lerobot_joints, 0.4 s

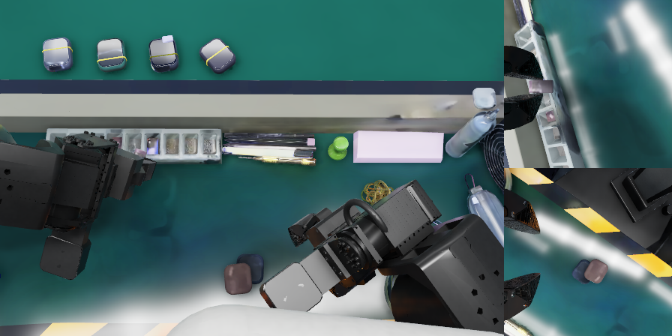R joints -40 -32 72 -126 41 25 93, 268 4 98, -6 18 -98, 56 82 11, 52. L joints -91 83 -129 -133 -68 -12 -55, 327 302 68, 39 6 -92, -1 100 6, 17. Camera 141 47 864, 28 10 -95, 34 -94 0
{"right_j1.pos": -40.0, "right_j2.pos": -32.3, "right_j3.pos": 72.0, "right_j4.pos": -125.8, "right_j5.pos": 41.1, "right_j6.pos": 25.0, "right_j7.pos": 93.1, "right_grip.pos": 57, "left_j1.pos": -91.2, "left_j2.pos": 82.9, "left_j3.pos": -129.3, "left_j4.pos": -132.9, "left_j5.pos": -68.4, "left_j6.pos": -11.8, "left_j7.pos": -54.7, "left_grip.pos": 18}

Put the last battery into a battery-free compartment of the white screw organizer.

{"right_j1.pos": -36.4, "right_j2.pos": -12.8, "right_j3.pos": 84.7, "right_j4.pos": -116.8, "right_j5.pos": 57.5, "right_j6.pos": 64.9, "right_j7.pos": 96.9, "right_grip.pos": 63, "left_j1.pos": -87.7, "left_j2.pos": 97.8, "left_j3.pos": -133.9, "left_j4.pos": -130.9, "left_j5.pos": -79.0, "left_j6.pos": 2.7, "left_j7.pos": -47.6, "left_grip.pos": 3}
